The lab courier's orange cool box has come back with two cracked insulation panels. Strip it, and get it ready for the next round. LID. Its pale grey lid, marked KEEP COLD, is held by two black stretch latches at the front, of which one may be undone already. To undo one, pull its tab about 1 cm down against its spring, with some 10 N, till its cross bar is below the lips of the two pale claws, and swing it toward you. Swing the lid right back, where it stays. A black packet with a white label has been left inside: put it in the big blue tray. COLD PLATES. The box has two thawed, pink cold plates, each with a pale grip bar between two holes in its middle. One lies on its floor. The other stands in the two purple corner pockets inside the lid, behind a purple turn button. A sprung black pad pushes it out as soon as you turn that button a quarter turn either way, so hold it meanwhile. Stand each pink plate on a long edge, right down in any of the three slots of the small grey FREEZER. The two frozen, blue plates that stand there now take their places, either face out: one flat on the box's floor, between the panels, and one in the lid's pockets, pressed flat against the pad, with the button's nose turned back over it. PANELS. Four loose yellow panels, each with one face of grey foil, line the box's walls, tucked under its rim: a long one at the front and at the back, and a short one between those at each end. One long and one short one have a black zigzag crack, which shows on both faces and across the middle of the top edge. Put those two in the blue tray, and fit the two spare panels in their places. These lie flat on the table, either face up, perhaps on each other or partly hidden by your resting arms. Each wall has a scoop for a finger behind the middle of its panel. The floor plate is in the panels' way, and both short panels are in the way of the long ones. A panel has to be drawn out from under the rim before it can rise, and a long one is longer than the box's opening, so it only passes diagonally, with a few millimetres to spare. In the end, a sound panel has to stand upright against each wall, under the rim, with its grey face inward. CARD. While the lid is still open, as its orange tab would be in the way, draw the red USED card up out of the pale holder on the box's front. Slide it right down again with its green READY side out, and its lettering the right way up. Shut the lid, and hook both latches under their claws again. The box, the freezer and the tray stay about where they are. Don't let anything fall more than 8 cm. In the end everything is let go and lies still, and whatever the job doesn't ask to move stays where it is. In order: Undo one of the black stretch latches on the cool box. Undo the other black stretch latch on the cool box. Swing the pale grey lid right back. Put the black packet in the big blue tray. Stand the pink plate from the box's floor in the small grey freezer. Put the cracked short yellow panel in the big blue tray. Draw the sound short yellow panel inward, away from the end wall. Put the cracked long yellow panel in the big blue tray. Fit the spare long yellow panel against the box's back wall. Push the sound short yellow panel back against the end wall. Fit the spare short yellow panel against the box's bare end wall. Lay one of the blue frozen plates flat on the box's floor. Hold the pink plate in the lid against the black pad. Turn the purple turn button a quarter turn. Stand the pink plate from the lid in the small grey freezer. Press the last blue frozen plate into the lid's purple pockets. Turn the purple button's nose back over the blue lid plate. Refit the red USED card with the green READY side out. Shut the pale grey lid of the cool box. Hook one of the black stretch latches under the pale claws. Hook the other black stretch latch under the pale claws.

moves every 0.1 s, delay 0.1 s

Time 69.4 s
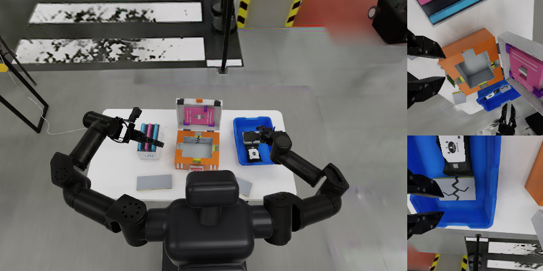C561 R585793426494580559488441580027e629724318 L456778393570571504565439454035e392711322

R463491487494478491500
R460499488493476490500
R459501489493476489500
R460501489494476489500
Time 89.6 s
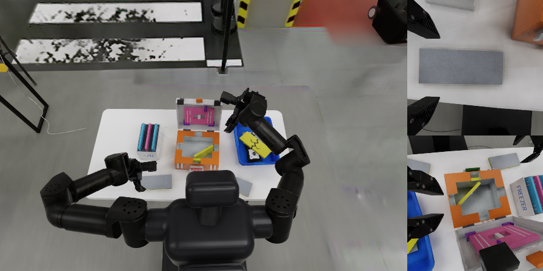C561 R538766413461592492520517596036e597725349 L431822359517599501509500400101e383711301

R494468499487500511500
R496478499491500507500
R499487500495500504500
R499495499497500502500
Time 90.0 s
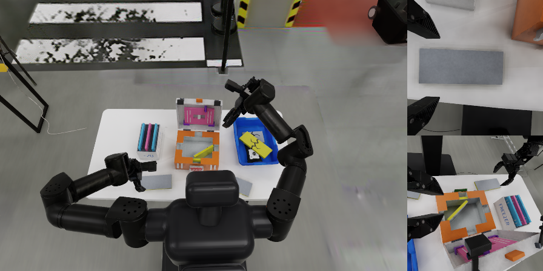C561 R535754412448582477515536592036e596714354 L431823359517599501509500400101e383711301

hold
hold
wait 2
L500509501
L500518501500501499500
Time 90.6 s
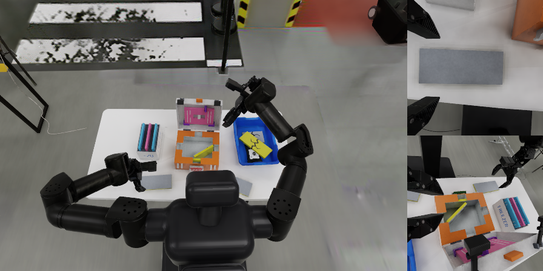C561 R534753412448581475515537591036e596713354 L430823360517599502509500400101e384712301

L502522500
L501523500
L502520500
L501516499
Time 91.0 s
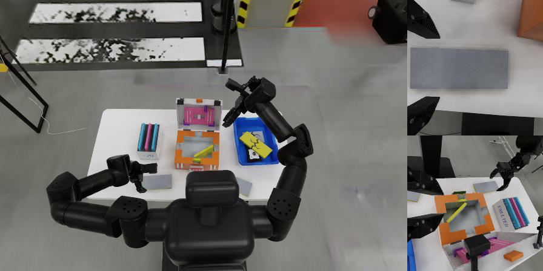C561 R534753412447581475515538591036e596713354 L431833360518598502508500400101e385715304

L501508499500501500485
L501503499500501500485
L501500500500500500488
L501500500500500500495
